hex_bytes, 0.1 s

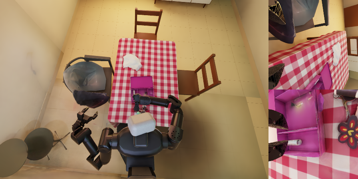R 44 1277 375, 0 91 42, -100 -2 5, 27. L -398 1164 196, 31 57 76, 93 -1 -37, 92. Camera 1368, 1 94 33, 100 -1 0

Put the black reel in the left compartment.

8AE7257AE83C94A8A6B6B800800800800800800000
